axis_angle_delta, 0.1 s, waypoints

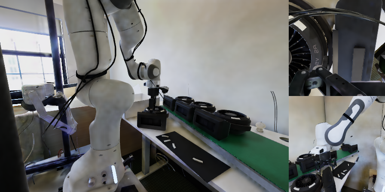R 356 206 118, -2 0 -100, -68 -73 2, 85. Camera -75 -438 381, 48 85 -20, 87 -49 1

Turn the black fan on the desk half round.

position: -0.2 0.0 -2.4; rotation: 0.27 -0.94 -0.19 1.1; gripper: 8.6
